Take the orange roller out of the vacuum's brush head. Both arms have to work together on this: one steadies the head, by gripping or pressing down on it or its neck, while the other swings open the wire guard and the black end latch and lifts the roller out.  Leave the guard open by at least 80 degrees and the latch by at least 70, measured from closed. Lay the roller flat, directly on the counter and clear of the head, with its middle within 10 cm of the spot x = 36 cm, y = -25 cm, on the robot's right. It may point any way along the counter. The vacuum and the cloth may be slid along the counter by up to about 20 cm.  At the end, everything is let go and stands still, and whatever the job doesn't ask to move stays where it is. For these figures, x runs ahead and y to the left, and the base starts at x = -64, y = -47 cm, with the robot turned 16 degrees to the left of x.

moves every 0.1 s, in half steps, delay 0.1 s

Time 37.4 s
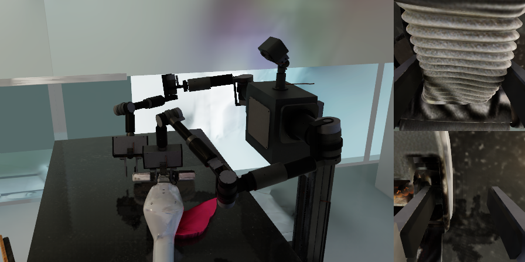C520 R431697641504588453401499489035e468637755 L468691620499596529400502491047e527650538 E500540

R507486504
R507482504
R507480504
R505482503
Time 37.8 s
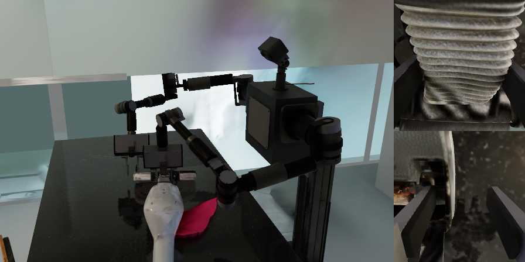C520 R433694642504588453401499489035e468635756 L469691620499596529400501493047e527650538 E500540

R505482503
R505482503
R505482503
R507488506
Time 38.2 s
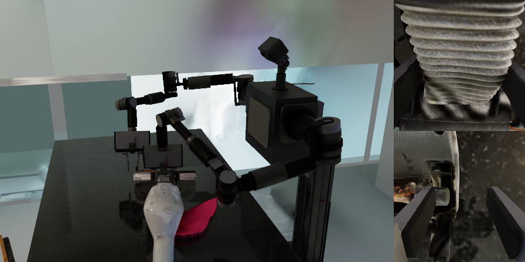C520 R433691643504588453401499489035e468634758 L469691620499596529400501493047e527650538 E500540

R505492512
R502496515
R503498513
R501502513
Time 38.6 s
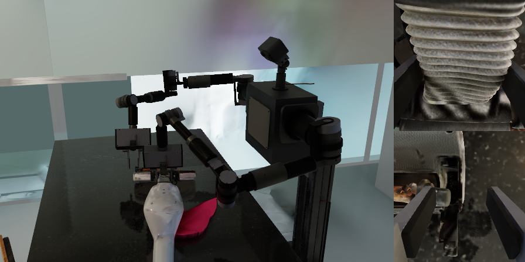C520 R434689645504588453401499489035e468633760 L469691620499596529400501492047e527650538 E500540

R499508510
R499510510
R501510511
R503508497
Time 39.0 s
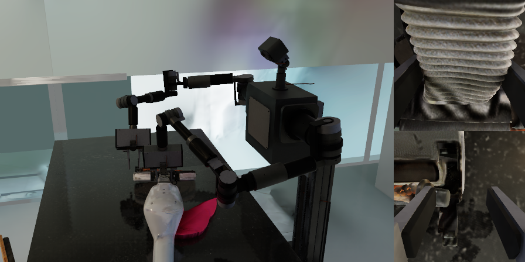C520 R433691647504588453401499490035e468634761 L469691620499596529400501492047e527650538 E500540

R505508481
R504510476
R502512478
R493506486
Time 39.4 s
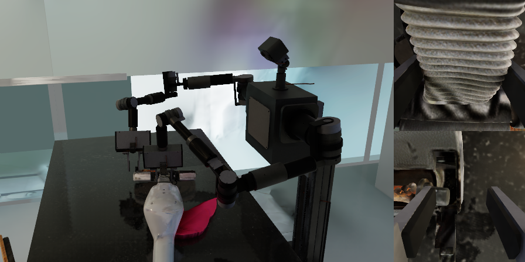C520 R434693643504588453401499490035e468635759 L469691620499596529400501492047e527650538 E500540

R487500494
R485498496
R485498496
R483498495
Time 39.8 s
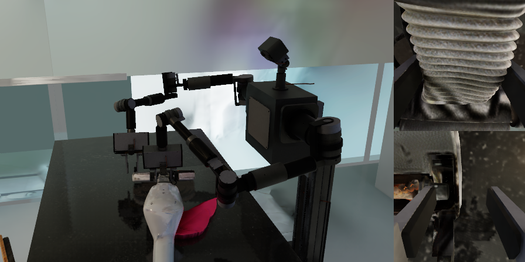C520 R431694642505588453401500489035e468635756 L468691620498596529401501490047e527650538 E500540

R482498497
R490498497
hold
hold
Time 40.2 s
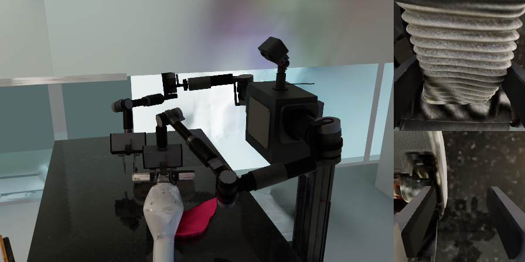C520 R429694642505588453401500489035e468635754 L468691620498596529401501490047e527650538 E500540

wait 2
R502504499499500502500
R505508495
R506512493
R506512493502498501500
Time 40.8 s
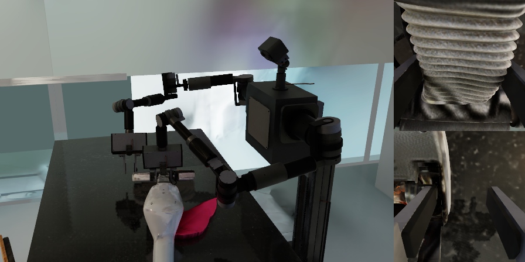C520 R430694641505588453401499488035e468635754 L468691620498596529401501490047e527650538 E500540

R505514497
R502514499
R502514501
R501514502
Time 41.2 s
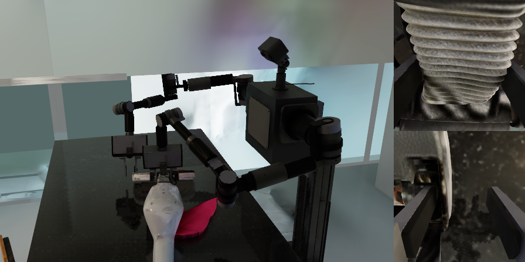C520 R431697640505588454401499488035e469636754 L468691620498596529401501490047e527650538 E500540

R504514501
R506514502
R510508503
R510504503
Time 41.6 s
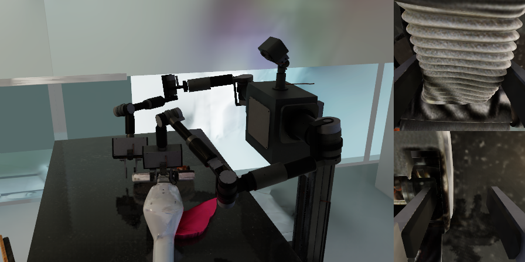C520 R431699641505588453401499488035e469637754 L468691620499596529401502489047e527650538 E500540

R512502501
R512502501
R512502501
R510502503
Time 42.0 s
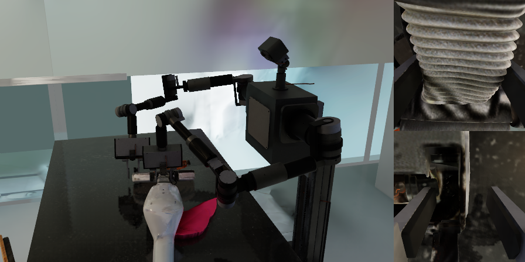C520 R434699641505588453401499488035e468638756 L468691620499596529401502490047e527650538 E500540

R506500502
hold
hold
hold
